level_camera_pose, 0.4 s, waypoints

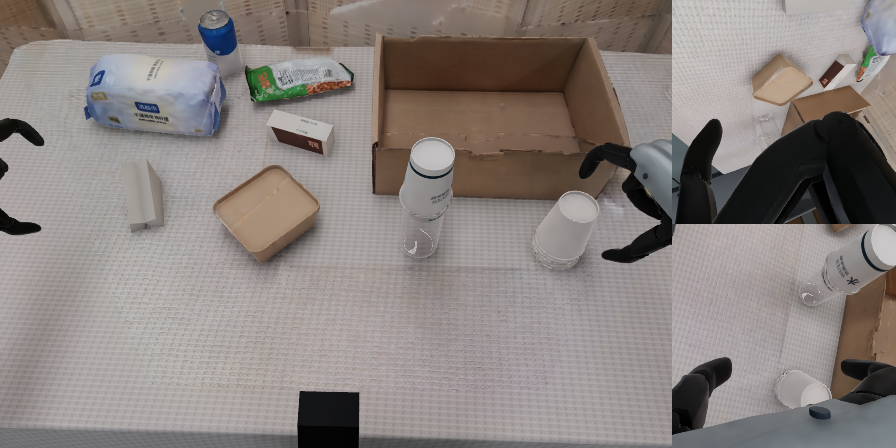R 256 482 323, -51 84 19, -15 -31 94, 79, tips -3 88 132, -11 151 143, -18 80 87, -32 84 75, -49 86 65. L -367 497 389, 63 71 32, -7 -36 93, 94, tips 25 72 138, 40 153 144, 31 82 79, 47 86 69, 60 82 58. Camera 729, -3 84 55, 100 4 0
R564620331449584519485469594079t500500500i500500500m500500500r500500500l500500500 L408624347563571532493464593094t500500500i500500500m500500500r500500500l500500500

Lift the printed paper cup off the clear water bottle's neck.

R555621341455589511477477594078 L409624348570565529487473595091
